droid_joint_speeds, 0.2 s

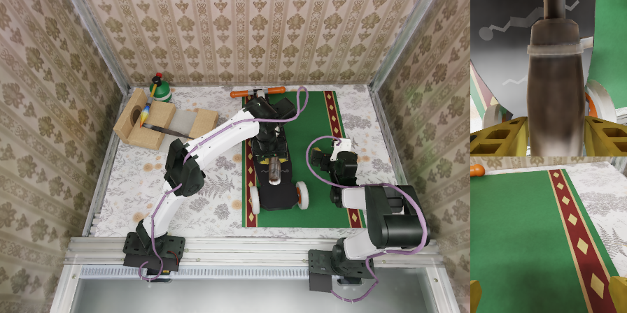R joints 5 89 20 43 5 4, 377 -287 82, 90 -1 -43, -2 -100 -1, 93. L joints -49 129 130 -81 13 -54, 282 -73 159, -6 -27 -96, 8 -96 27, 37. Camera -149 -9 938, 48 7 -87, 10 -99 -3

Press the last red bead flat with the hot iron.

[0.00, 0.00, 0.00, 0.00, 0.00, 0.00, 0.00, -0.02, 0.18, 0.06, 0.01, 0.01, -0.03, 1.00]
